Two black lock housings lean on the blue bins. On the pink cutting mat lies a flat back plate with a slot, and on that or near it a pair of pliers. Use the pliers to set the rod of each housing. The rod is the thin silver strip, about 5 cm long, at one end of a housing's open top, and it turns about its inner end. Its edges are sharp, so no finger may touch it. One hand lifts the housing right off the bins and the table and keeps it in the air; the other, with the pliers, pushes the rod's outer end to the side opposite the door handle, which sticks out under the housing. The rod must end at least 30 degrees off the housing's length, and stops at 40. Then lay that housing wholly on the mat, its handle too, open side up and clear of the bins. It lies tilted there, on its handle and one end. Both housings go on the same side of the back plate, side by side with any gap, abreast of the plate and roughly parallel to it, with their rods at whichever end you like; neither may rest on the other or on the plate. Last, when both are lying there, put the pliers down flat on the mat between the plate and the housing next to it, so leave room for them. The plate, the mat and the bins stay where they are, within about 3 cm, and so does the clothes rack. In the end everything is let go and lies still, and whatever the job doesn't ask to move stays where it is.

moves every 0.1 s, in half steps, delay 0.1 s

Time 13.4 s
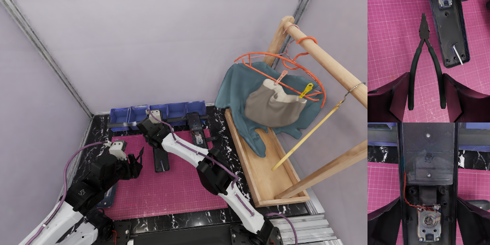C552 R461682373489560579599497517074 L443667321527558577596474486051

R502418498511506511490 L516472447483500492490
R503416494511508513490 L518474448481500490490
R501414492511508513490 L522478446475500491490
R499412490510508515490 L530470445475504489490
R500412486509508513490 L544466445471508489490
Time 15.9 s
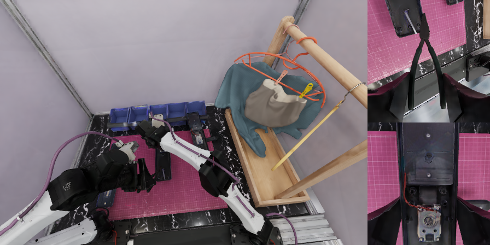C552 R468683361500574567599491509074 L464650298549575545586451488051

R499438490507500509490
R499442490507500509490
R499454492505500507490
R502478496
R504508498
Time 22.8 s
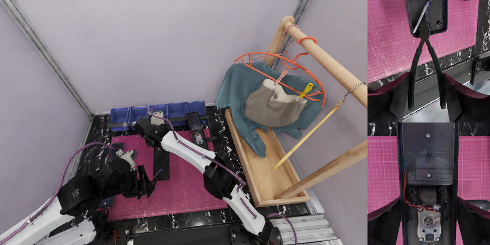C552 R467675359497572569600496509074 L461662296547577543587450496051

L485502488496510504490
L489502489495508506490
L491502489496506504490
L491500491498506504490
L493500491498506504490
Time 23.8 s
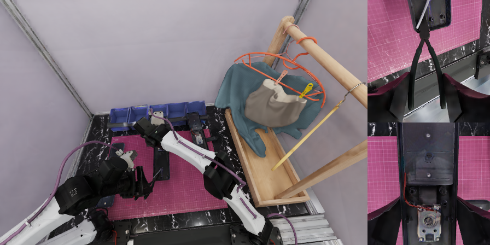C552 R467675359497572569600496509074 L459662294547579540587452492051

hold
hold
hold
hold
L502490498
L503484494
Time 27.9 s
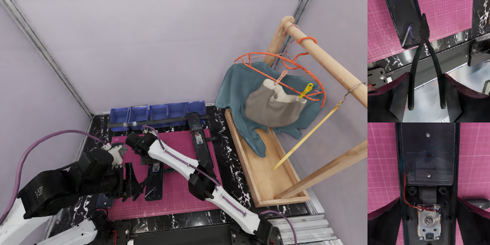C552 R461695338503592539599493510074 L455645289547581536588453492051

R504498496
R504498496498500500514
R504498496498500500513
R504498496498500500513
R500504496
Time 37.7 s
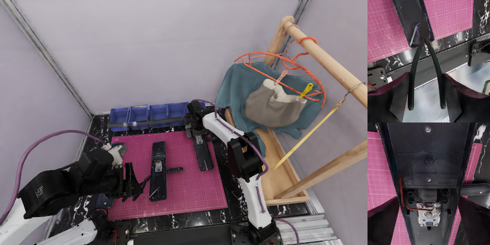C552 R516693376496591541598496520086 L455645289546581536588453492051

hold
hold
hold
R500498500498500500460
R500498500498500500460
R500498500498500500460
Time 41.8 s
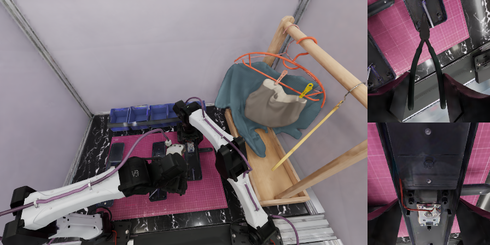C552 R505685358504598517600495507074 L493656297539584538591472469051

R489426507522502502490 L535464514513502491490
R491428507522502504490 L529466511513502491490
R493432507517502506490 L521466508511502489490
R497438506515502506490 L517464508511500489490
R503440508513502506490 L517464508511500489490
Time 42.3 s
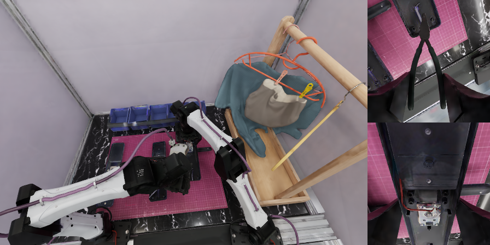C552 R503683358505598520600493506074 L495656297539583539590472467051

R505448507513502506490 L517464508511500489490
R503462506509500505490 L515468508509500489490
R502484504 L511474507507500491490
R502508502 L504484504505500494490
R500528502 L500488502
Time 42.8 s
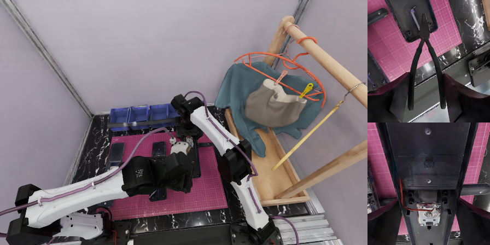C552 R503672359502596528600496505074 L498653299542580542589471466051

R500532502494500497490 L498492500
R498530502494500497490 L498494498
R498528504
R496526504
R496526504
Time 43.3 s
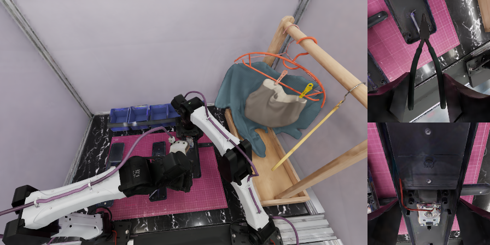C552 R503673358502596528600496505074 L498651299544579543589469465051

R496526504
R496522504
R498512502
hold
R498490500
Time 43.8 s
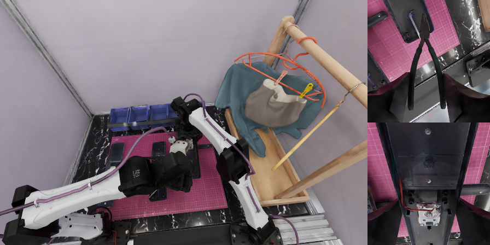C552 R503677359504597525600495505074 L498651299544579543589469465051

R498490498
R500490498
R500490498
R500490498
R500490498
R500490498
R500490498 L505512494498496502490
R500490498 L511522491496492502490
R500492498 L515534488496488502490
R500492498 L517542490494484503490
R500492498 L517548494496484504490
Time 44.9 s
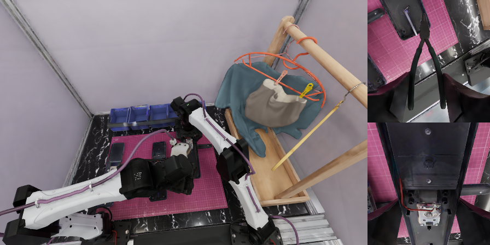C552 R503677359504597526600495505074 L499652296544579542589469466051

R500492498 L510544499496484504490
R500492498 L504542504498488504490
R500492498 L499540506498490504490
R500492498 L499542508498492504490
R500492500 L497542506498492504490
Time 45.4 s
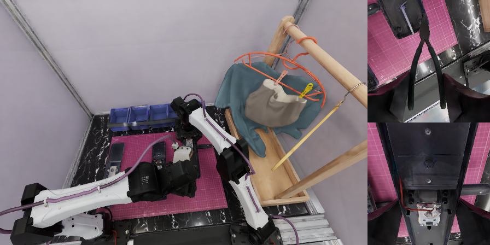C552 R503677359504597525600495505074 L501656295542580543590469470051

R500492500 L499542506498492504490
R500492500 L499542506498492504490
R500492500 L497538506500492504490
R500492500 L497534506500494504490
R500492500 L497530506500494504490
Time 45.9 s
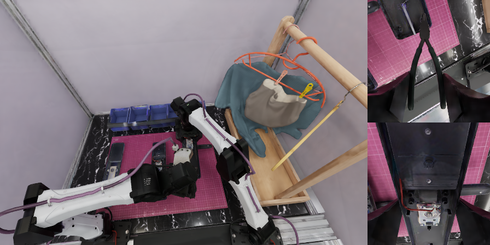C552 R503677359504597525600495505074 L501659295542580543590469471051

R500492500 L497526506500494504490
R500492500 L495526506498494504490
R500494500 L496526504498494504490
R500496500 L496524504498496504490
L498514504
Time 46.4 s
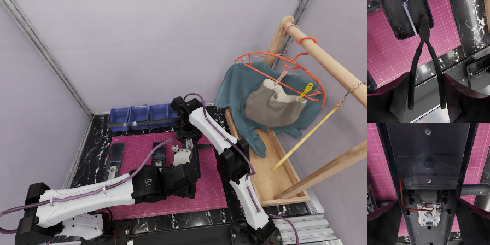C552 R503676359503597526600495505074 L501661296541580543591469472051

L500506504
R500506500
R500506500
R500506500
R500504500
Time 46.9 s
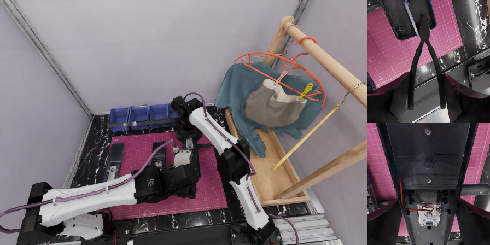C552 R503676359503596526600495505074 L501662296540581543591469472051

R500506500
R500504500 L496500500
R500504500 L496500502
R500504500 L490502503498500502490
R500504500 L487500505498502504490
R500504500 L477500504496504504490
R500504500 L469500505493504505490
R500504500 L462498500493508505490
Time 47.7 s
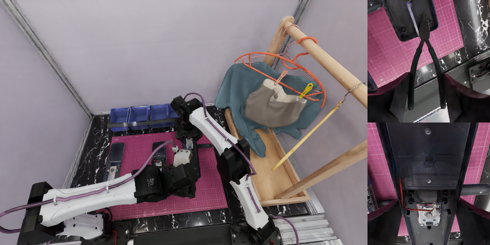C552 R503676359503596526600496505074 L501663297540581544591470474051

R500504500 L460496496491510505490
R500504500 L461498490491512507490
R500504500 L463496488491512507490
R500504500 L465498488491512507490
R500504500 L465498488491510505490
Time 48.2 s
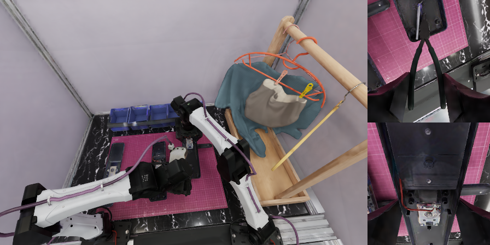C552 R503676359503596526600496505074 L497662298539582542592470473051

L469498489493510505490
R500504500 L471498487493510505490
R500504500 L473498487493510505490
L477498487493508505490
L479498488493508505490
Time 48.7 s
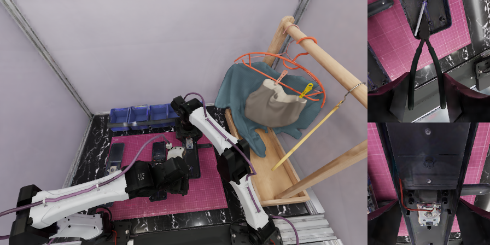C552 R503676359503596526600496505074 L494662298539583540591470472051

L481498488493508505490
L481498488493508505490
L481498488493506505490
L483498490496506504490
L487498492498504504490
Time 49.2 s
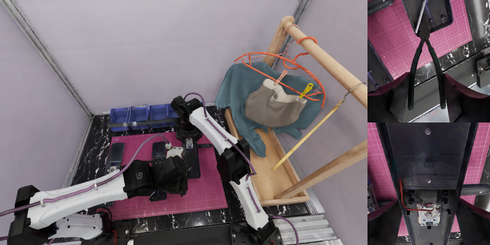C552 R503676359503596526600496505074 L493662297540584538591470471051

L492500497
hold
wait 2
L502492498
L502484496
R500504498 L501462488
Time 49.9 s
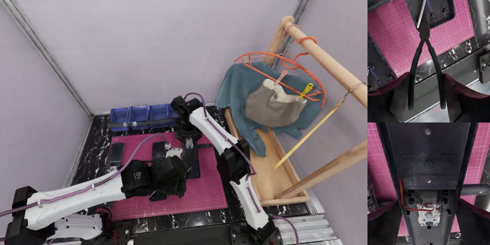C552 R503676359503596526600496505074 L492662296539585536591471469051

R500504496 L502442482
R502512480490498497490 L484438498508494499490
R504520464482498496490 L466446518516490500490
R506528446472498495490 L447466542520486502490
R508536432467498492490 L439476558524484501490
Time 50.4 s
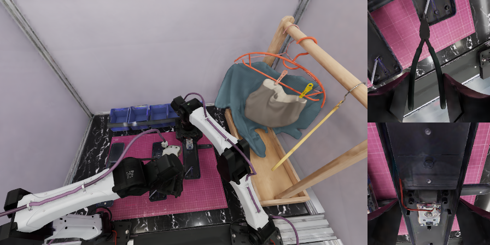C552 R503676358503597524600496505074 L487655295537585537592474470051

R506544424461498492490 L434490571526484503490
R506544432467498492490 L450502555522490504490
R504550432465498492490 L456502555522494504490
R506556432463500490490 L459500562524494503490
R504556430463500492490 L450500573528492501490
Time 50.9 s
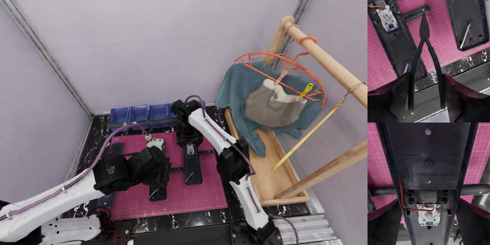C552 R504678350504599512600495507074 L474654304530583547595480475051

R505552438465500490490 L465494564526494499490
R506558442465500490490 L467490565528494497490
R506558448467500490490 L466490571528496497490
R507558453469502491490 L455496580530492499490
R509550453471502493490 L468492567526494499490
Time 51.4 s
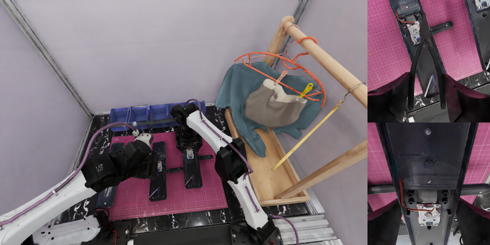C552 R503684347505600504600495508074 L461656314523579557597486480051

R509548455471502493490 L473498565528496499490
R509550457471502493490 L472506569530498499490
R511554459471502491490 L457516578532494500490
R510548461473502491490 L475504566528496497490
R512542463475502493490 L485506565531498495490
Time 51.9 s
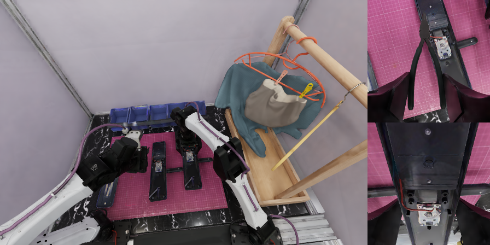C552 R503689346506600498599494508074 L449661323515574565599492486051

R512536463477502493490 L489512567533500496490
R512532463477502493490 L474528574535496496490
R512532461477502493490 L483516564531498495490
R515532459475502493490 L489510567533498494490
R515532457475502491490 L490506573537500494490
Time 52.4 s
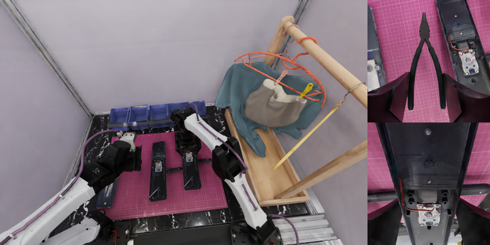C552 R502691346506600498600495508074 L440671329509569571599498490051

R515532457475502491490 L477518578539496494490
R515530457475502491490 L485512567533498496490
R517528458475502491490 L491504567533500496490
R515524457477502493490 L497496566535502494490
R515522459477502493490 L493498564533500494490
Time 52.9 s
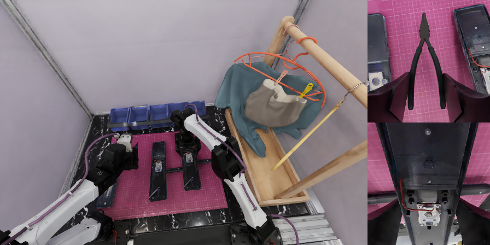C552 R502693346506600497599494508074 L433679336504562578600501494051

R515522459477502493490 L494498558531500495490
R515520459477502491490 L500488554529502495490
R516516462479500492490 L505482549529502493490
R518508468483500492490 L510478541525504493490
R513500477489500495490 L510480537523504494490
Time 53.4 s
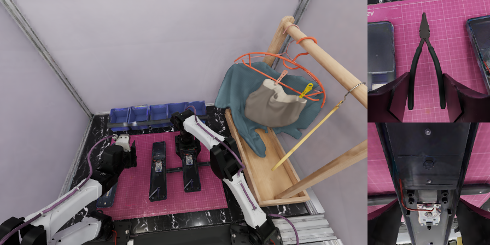C552 R502696344507599491599494508074 L428684341501557582600502497051

R512498479491500495490 L508482535521502494490
R512498481491500495490 L504488533521502494490
R510498483492500495490 L502490532519500496490
R507498489494500497490 L503488530519502496490
R505500494 L509482529519502494490
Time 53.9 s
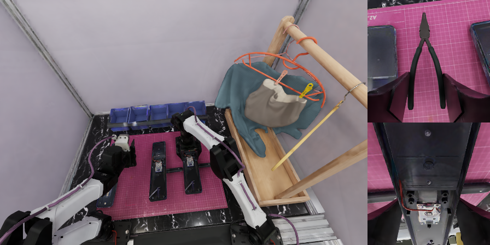C552 R504696341509599487599492509074 L427685343500554584600503498051

L511478527519502494490
L513478524517504494490
L514478522515504494490
L512480519515504496490
L512482519513504495490
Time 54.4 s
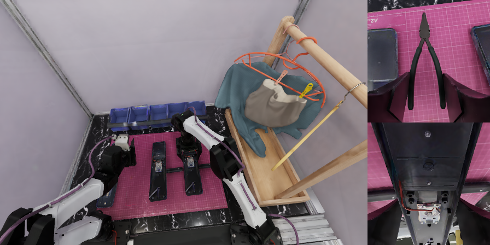C552 R504696340509599486599492509074 L427685345500552585600503498051

L512482519513502495490
L510484515511502495490
L507484513510502497490
L505488509506500497490
L504494504
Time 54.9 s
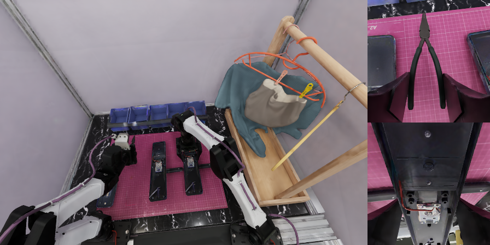C552 R504696340509599486599492509074 L428683347502548588600501497051

hold
hold
hold
hold
R498500504502500500514
R498500504502500500513
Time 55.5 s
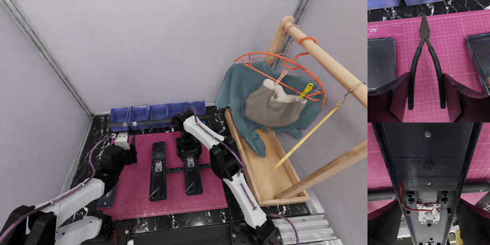C552 R504696340509599486599492509074 L428683347502547588600501497051

R498500502502500500513
R492504515508500503500
R489506523512500503500
R489510523512500503500
R490510521510500503500
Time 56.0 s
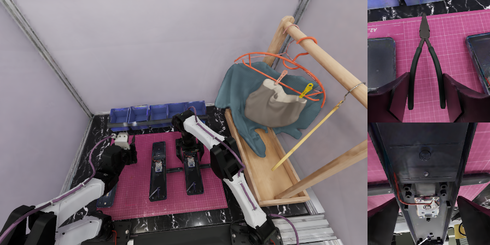C552 R505694338510598482599491509086 L428683347502547588600501497051

R490502519512500503500 L500504498
R494494513510500501500 L500508496
R497472508514500502500 L501522492500502500490
R502454502516498500500 L499536488
R502430500522498498500 L500552482500504500490
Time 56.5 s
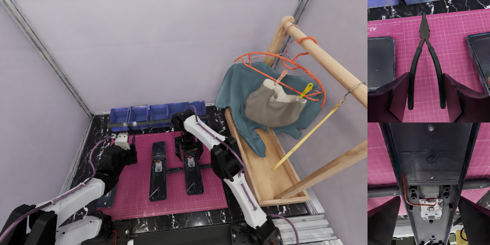C552 R504693340507599487599494509086 L428684347502548588600500497051

R502420504526498499500 L502552482
R502438502521498496500 L503534490506504499490
R500452496517500496500 L504520498510504499490
R501466492513500493500 L506512503512504499490
R501472492511500493500 L506512503510504499490
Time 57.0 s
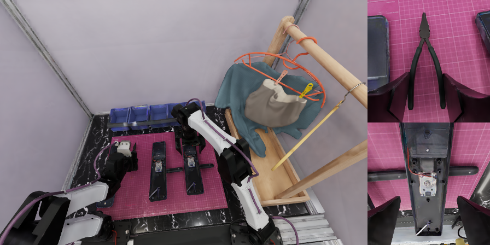C552 R504679342504600502600496509086 L427695343502551586600501497051

R501478492509502493500 L506508501508504499490
R501482492507502493500 L506506503510504499490
R503488492505502492500 L506506503510504499490
R503490492503502492500 L504512500508504501490
R501490492503502492500 L504508500506504501490
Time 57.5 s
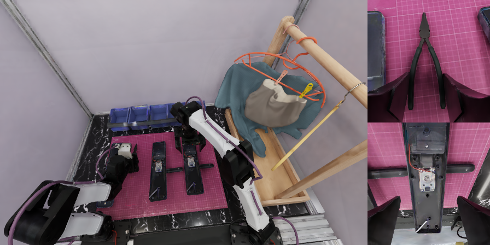C552 R504675342504600506599495509086 L427699342503550586600501496051

R499490492503502494500 L506502503508504499490
R497490494505502494500 L506502503508504499490
R496492496504502496500 L504504500506504501490
R496492496 L502504500506504501490
R496492496 L502502498
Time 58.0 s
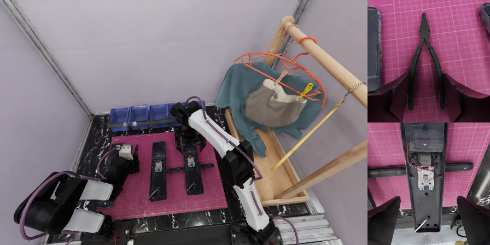C552 R505674342505600507599494509086 L428701343503549587600500496051

R496496496 L500504496
L501504494
L501504492
L501504492
L499506490
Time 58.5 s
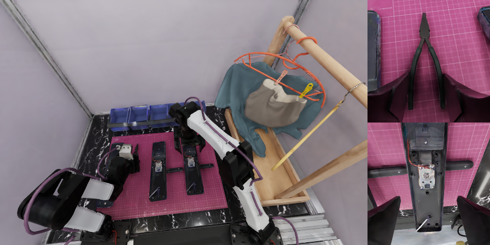C552 R504674341507599508599492508086 L428701344504547588600499496051

L499506492
L499506494
L498506496
L498506496
L498506496
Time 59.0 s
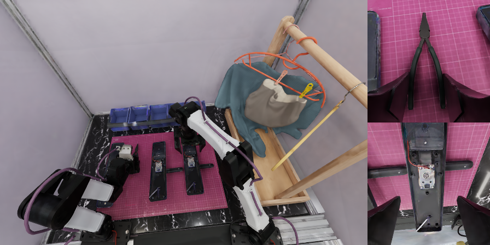C552 R504673341507599508599492508086 L428701343505546589600500494051

L498506496
L498504496
L498504496
L498504496
L498504496
L498504496
L498504496
L498504496
L498504496
L498504496
L498504496
L498504496
L498504498
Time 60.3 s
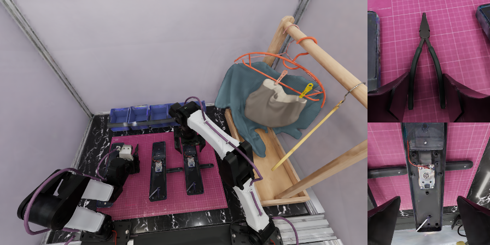C552 R504673341507599508599492508086 L428701343505546589600500494051

L500504498
L500504498
L500504498498500500516
L500504498498500500516
L500504498498500500515
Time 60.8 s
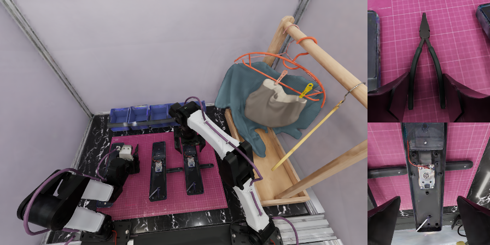C552 R504673341507599508599492508086 L428701343505546588600500494058

hold
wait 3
L500496500
L500488500
L500466500
L502444502
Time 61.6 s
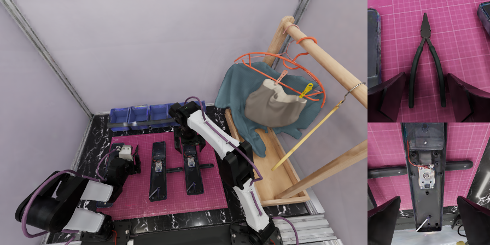C552 R504673341507599508599492508086 L428701342505548588600501494066

L503420508
L508398521508500499500
L507406527510500499500
L506424523508498499500
L504452519
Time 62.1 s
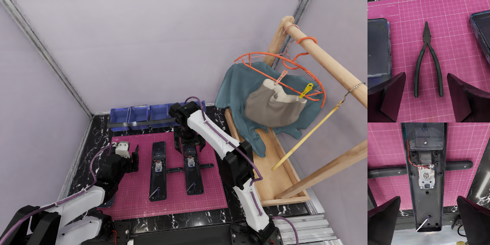C552 R504673341507599508599492508086 L427691340505550587600501494066

L506462519506500499500
L507456527512500497500
L510446535519500496500
L510440541523500494500
L511438544525500495500
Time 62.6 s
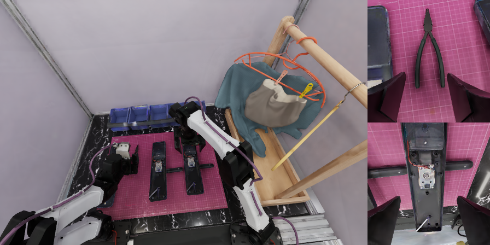C552 R504673341507599508599492508086 L427693338504556583600502494066

L510442539523500494500
L507456529519500496500
L504472519512500497500
L503486508506500499500
L502496504
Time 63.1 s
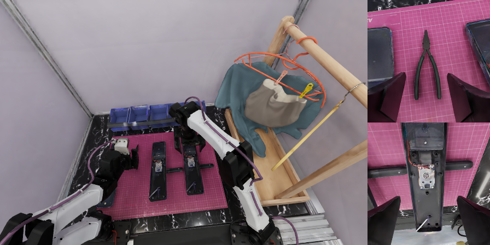C552 R504673341507599508599492508086 L428686342505548587600501494066

hold
hold
hold
hold
L498504498
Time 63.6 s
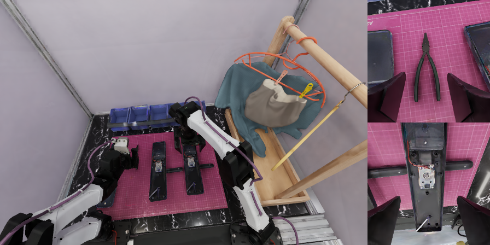C552 R504673341507599508599492508086 L428685343505547588600500494066

L498504498
L498504498
L498504498
L498504498
L498504498
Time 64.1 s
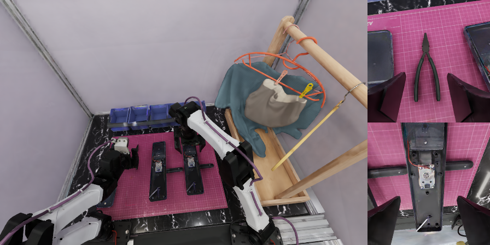C552 R504673341507599508599493508086 L428685343505547588600500494066

L498504498
L498504498
L498504498
hold
hold
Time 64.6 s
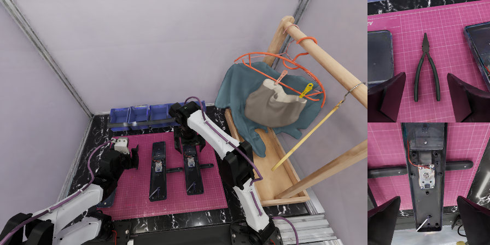C552 R504673341507599508599493508086 L428685343505547588600500494066

L500504498
hold
L500504498
done
